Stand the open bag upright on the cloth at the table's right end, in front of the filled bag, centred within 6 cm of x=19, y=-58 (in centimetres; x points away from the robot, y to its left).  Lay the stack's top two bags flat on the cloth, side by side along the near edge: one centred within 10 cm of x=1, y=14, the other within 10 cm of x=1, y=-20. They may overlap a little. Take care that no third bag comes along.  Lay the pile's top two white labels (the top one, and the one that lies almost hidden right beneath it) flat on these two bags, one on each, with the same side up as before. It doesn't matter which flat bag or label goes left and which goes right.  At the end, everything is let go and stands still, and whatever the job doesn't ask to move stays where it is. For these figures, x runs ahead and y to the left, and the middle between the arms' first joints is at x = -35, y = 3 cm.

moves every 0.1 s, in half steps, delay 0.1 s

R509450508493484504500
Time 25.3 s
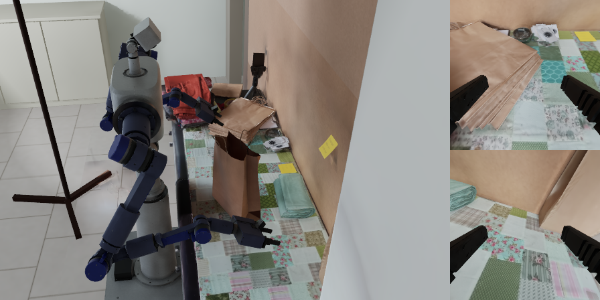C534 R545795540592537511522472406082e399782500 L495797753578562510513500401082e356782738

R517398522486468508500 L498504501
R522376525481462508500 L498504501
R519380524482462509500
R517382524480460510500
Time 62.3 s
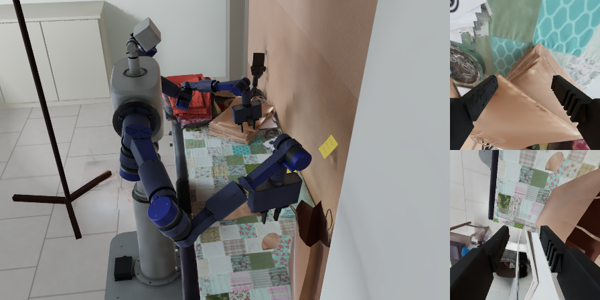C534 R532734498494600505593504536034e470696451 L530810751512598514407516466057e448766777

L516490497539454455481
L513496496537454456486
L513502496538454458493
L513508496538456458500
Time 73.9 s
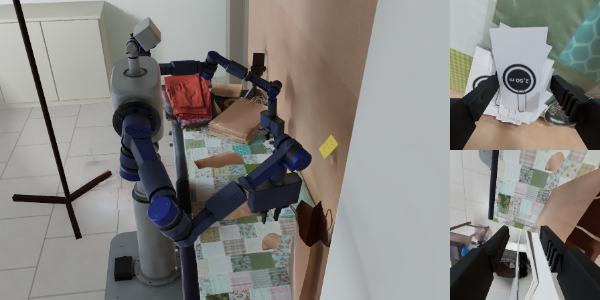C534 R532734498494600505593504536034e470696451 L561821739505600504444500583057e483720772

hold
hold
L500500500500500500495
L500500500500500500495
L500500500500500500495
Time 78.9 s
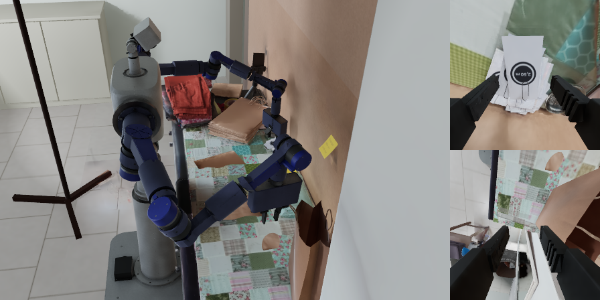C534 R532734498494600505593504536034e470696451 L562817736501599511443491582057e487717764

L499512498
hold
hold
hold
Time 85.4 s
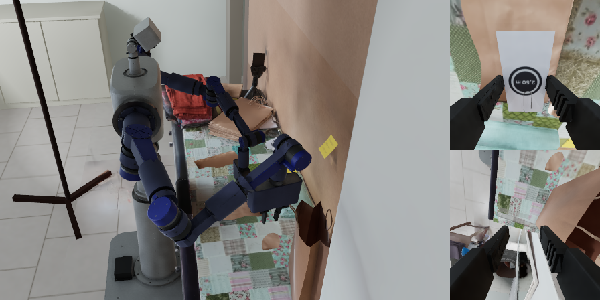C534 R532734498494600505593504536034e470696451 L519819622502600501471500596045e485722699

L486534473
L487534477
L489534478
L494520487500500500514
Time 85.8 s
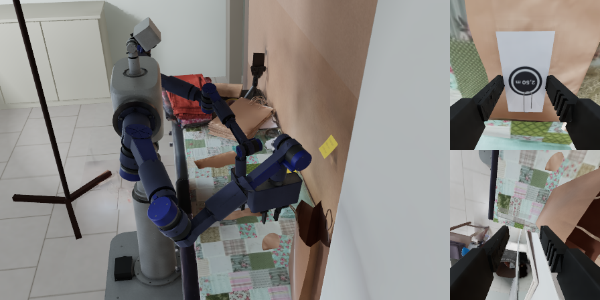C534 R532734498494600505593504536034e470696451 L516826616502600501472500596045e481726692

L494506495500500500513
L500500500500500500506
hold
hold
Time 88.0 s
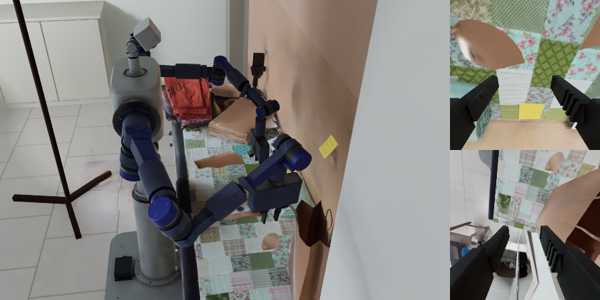C534 R532734498494600505593504536034e470696451 L541810678502600506475495597058e493714742

L551492627504498499500
L548502621
L547506618502500501500
L546514616
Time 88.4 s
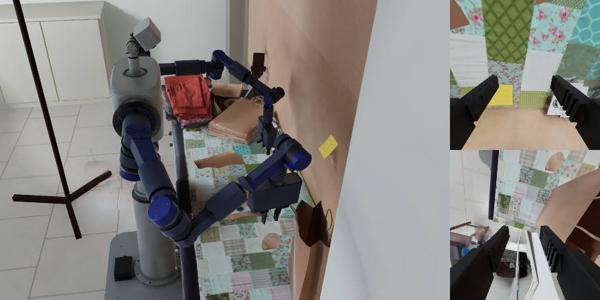C534 R532734498494600505593504536034e470696451 L551809704502600508476493597058e490713756

L543522610504500501500
L541524611
L542524609
L523514564
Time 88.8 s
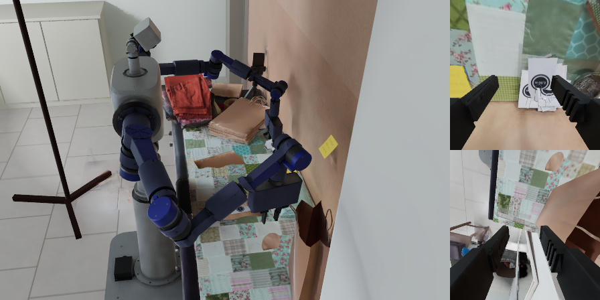C534 R532734498494600505593504536034e470696451 L561813727501599510477490597058e488715762

L504504515
hold
hold
hold
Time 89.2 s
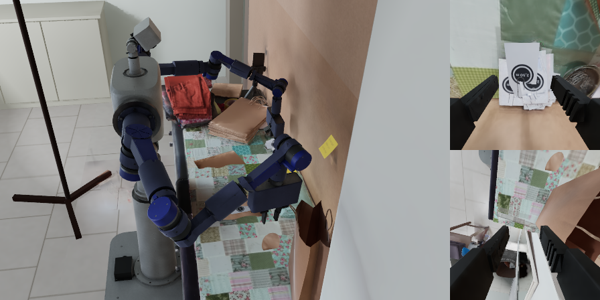C534 R532734498494600505593504536034e470696451 L563814734501599511476490596058e488717762

hold
L499522498504498501500
L496544495507498504500
L494538495505500503500
L498522499
L500508500
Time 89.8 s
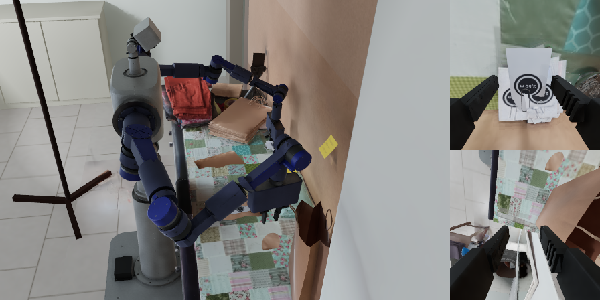C534 R532734498494600505593504536034e470696451 L562821732499599514476487596058e488720758

hold
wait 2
L501502502
L501502504
L502502506
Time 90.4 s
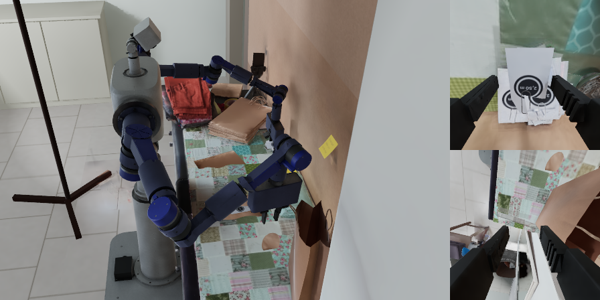C534 R532734498494600505593504536034e470696451 L562821732499599514475487596058e488721758

L502504508
L501502504
hold
hold
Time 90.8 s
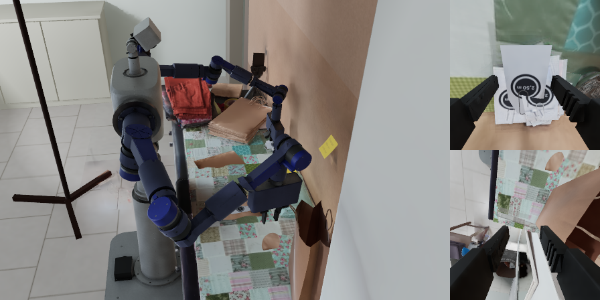C534 R532734498494600505593504536034e470696451 L562822733499599514476486596058e488721758

hold
L499504502
L499508502
L501506502
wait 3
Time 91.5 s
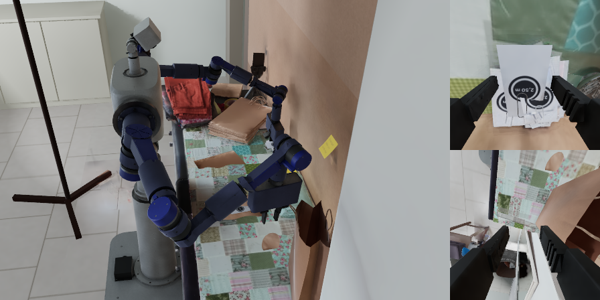C534 R532734498494600505593504536034e470696451 L562823734499599514475486596058e488722758

hold
L500500500500500500495
L500500500500500500495
L500500500500500500495
L500500500500500500495
L500500500500500500495
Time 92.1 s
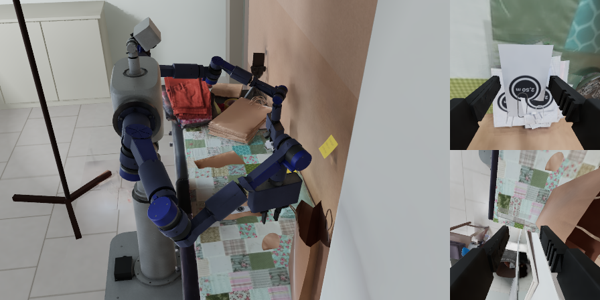C534 R532734498494600505593504536034e470696451 L562823734499599514475486596052e488722758

L500500500500500500495
L500500500500500500495
L500500500500500500495
L500500500500500500495
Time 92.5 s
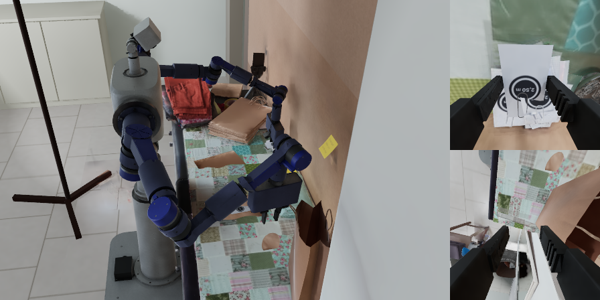C534 R532734498494600505593504536034e470696451 L562823734499599514475486596046e488722758

L499500498500500500495
L500500500500500500495
L500500500500500500495
L500500500500500500508
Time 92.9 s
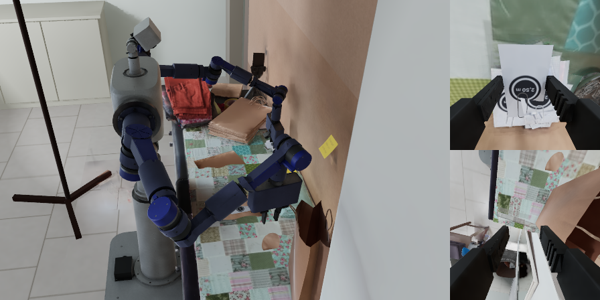C534 R532734498494600505593504536034e470696451 L562823734499599514475486596045e488722758

hold
hold
hold
L500494500
L499488498
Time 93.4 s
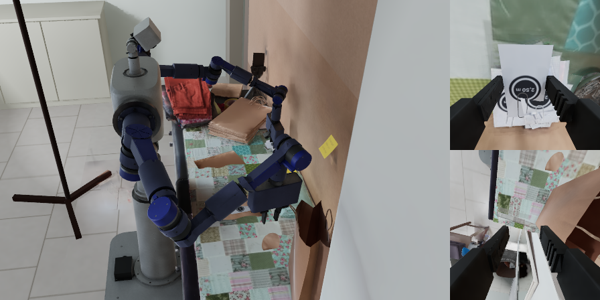C534 R532734498494600505593504536034e470696451 L562823734499599514475486596045e488721758

L500478500
L500468500
L501464502
L501464502
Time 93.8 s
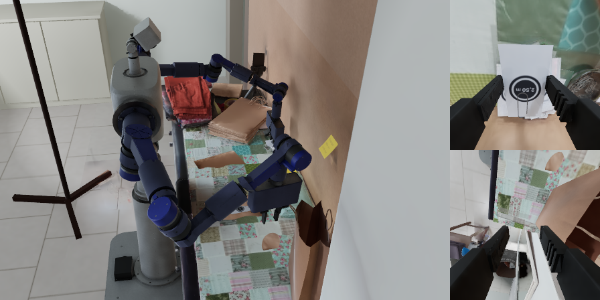C534 R532734498494600505593504536034e470696451 L562818734500599514476487596045e488719759

L502478501
L502494501
hold
hold
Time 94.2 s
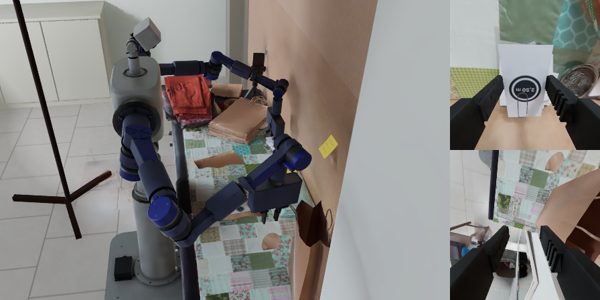C534 R532734498494600505593504536034e470696451 L563814734500599514475487596045e488716762

L459486481498498501500
L418472463498494499500
L403474460496494499500
L403482460496494499500
L395500455493492498500
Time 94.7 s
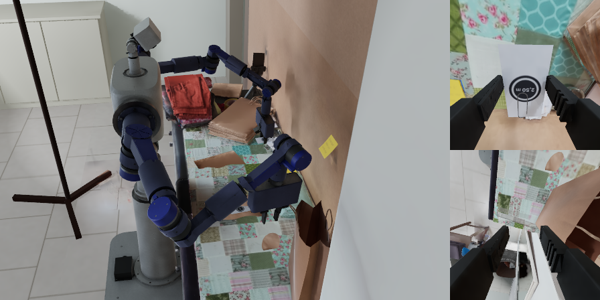C534 R532734498494600505593504536034e470696451 L546810726499599511471489595045e484712772

L390512453491490496500
L388520451491490498500
L390524451491490498500
L402526456493490498500
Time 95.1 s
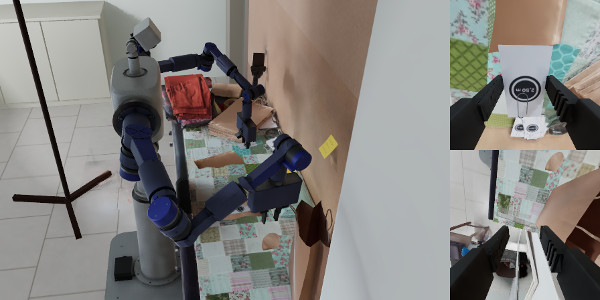C534 R532734498494600505593504536034e470696451 L523813716500600506463495593045e479714782

L415528464493492498500
L436530473496496499500
L453532480
L466532485
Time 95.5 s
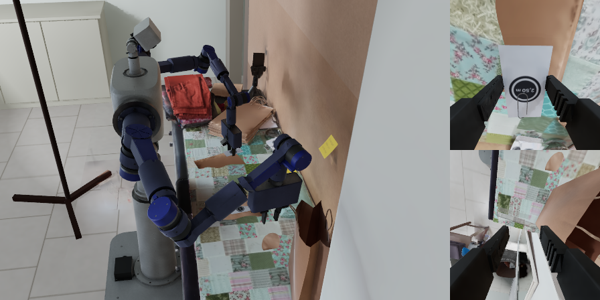C534 R532734498494600505593504536034e470696451 L507819709502600502458499591045e476718784

L476532488
L479532492
L479534492
L488520493498498501514
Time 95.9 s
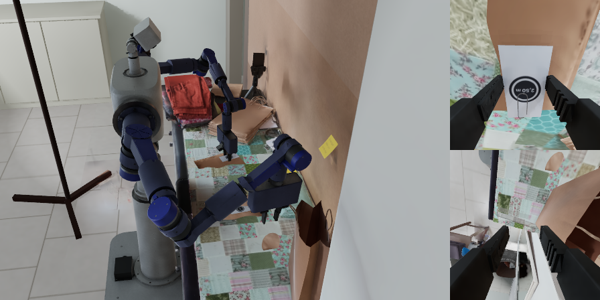C534 R532734498494600505593504536034e470696451 L502825707502600502458499591045e476722783

L495506497498498501513
L500500500500500500505
hold
hold
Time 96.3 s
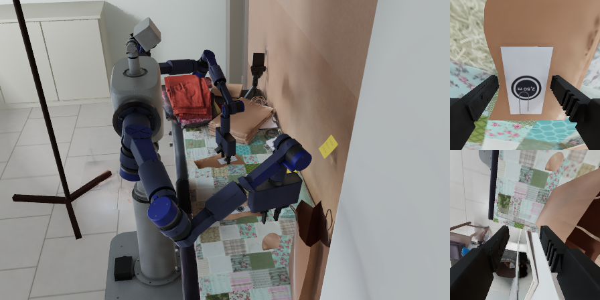C534 R532734498494600505593504536034e470696451 L500827706501600501458500591058e476723783

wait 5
L501470502
L502440501
L513420500
L520410503
L524404503
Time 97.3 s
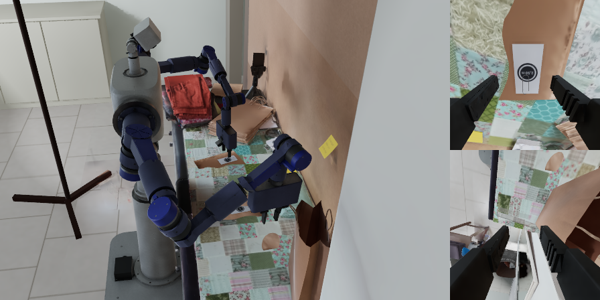C534 R532734498494600505593504536034e470696451 L502814706501600501458500591058e476717784

L526404503
L517444501
L506484500
hold
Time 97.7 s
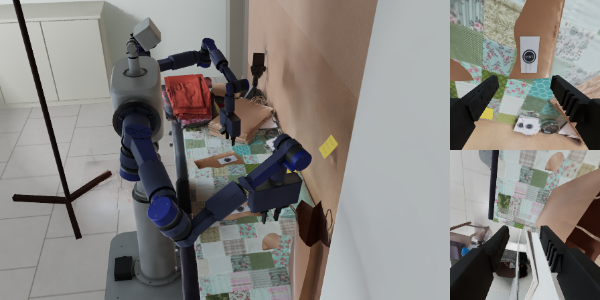C534 R532734498494600505593504536034e470696451 L506799706502600501458500591058e477709786

hold
hold
hold
hold
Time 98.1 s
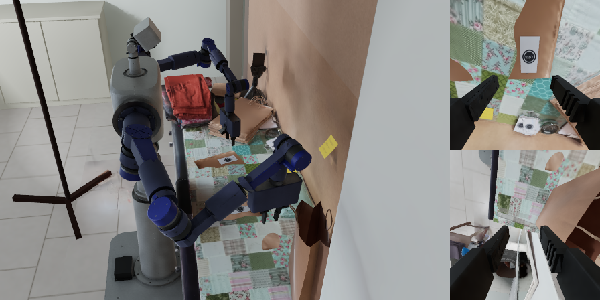C534 R532734498494600505593504536034e470696451 L506799706502600501458500591058e477709786

hold
hold
hold
hold
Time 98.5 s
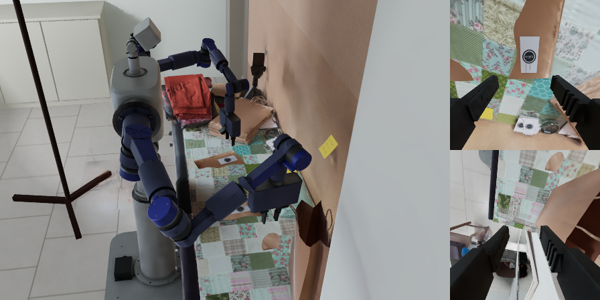C534 R532734498494600505593504536034e470696451 L506799706502600501458500591058e477709786

hold
hold
hold
hold
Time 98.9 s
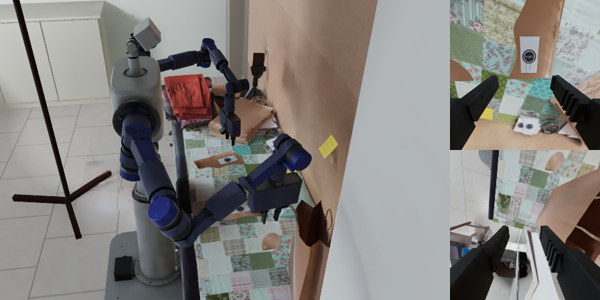C534 R532734498494600505593504536034e470696451 L506799706502600501458500591058e477709786

done
